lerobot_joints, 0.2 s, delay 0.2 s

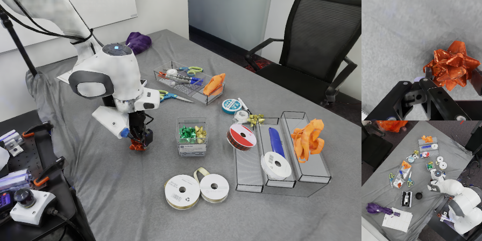R joints -15 26 -5 -139 10 165 -41, 443 -177 23, 0 1 -100, -17 99 0, 51. Camera 274 -721 606, 39 63 -67, 82 -57 -5
{"j1.pos": -15.3, "j2.pos": 25.6, "j3.pos": -5.0, "j4.pos": -139.4, "j5.pos": 10.4, "j6.pos": 165.3, "j7.pos": -41.2, "grip.pos": 58}

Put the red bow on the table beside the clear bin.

{"j1.pos": -15.2, "j2.pos": 25.4, "j3.pos": -5.1, "j4.pos": -139.8, "j5.pos": 10.4, "j6.pos": 165.4, "j7.pos": -41.1, "grip.pos": 13}
